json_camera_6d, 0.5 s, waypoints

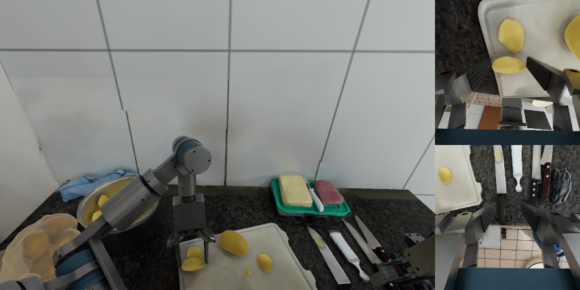R 387 308 469, 0 71 71, 100 -1 2, 52. L -72 344 611, 2 95 32, 99 -7 15, 70. Base. Camera 641, 0 -87 -50
{"right": {"position": [0.387, 0.308, 0.469], "rotation": [-0.022, -0.706, 0.708, 1.000, -0.015, 0.016], "gripper": 0.052}, "left": {"position": [-0.072, 0.344, 0.611], "rotation": [-0.169, -0.309, 0.936, 0.985, -0.074, 0.154], "gripper": 0.070}, "base": [0.000, 0.000, 0.000]}

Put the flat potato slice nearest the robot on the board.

{"right": {"position": [0.387, 0.308, 0.469], "rotation": [-0.022, -0.707, 0.707, 1.000, -0.015, 0.017], "gripper": 0.054}, "left": {"position": [-0.049, 0.364, 0.608], "rotation": [-0.162, -0.309, 0.937, 0.986, -0.088, 0.141], "gripper": 0.052}, "base": [0.000, 0.000, 0.000]}
